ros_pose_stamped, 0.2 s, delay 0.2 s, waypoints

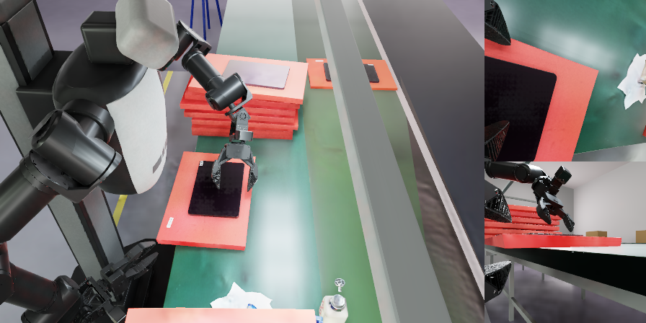R 35 -81 10, 64 77 -1, 0 -1 -100, 50. L 260 125 53, -5 -67 -74, -97 -14 20, 92. Camera 341 -747 1013, -4 73 -68, 100 6 0
right_pose: {position: {x: 0.0348, y: -0.0806, z: 0.0099}, orientation: {x: -0.667, y: 0.242, z: -0.241, w: 0.662}}
right_gripper: {position: 0.0504}
left_pose: {position: {x: 0.2598, y: 0.1247, z: 0.0526}, orientation: {x: 0.729, y: -0.584, z: 0.202, w: 0.296}}
left_gripper: {position: 0.0924}

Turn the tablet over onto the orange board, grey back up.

right_pose: {position: {x: 0.0459, y: -0.0492, z: 0.0107}, orientation: {x: -0.669, y: 0.241, z: -0.246, w: 0.658}}
right_gripper: {position: 0.0500}
left_pose: {position: {x: 0.2523, y: 0.1302, z: 0.0441}, orientation: {x: 0.712, y: -0.603, z: 0.193, w: 0.304}}
